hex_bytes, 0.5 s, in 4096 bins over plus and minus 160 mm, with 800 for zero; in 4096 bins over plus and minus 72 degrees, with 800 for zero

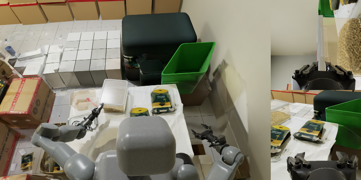R 411 1129 403, -35 57 74, 90 -2 43, 89. L -301 1203 632, 54 5 84, -3 100 -4, 19. Camera 1346, -2 84 54, 100 2 0

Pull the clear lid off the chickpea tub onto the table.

80080080080080080000080B6A47E88037FF804FFF
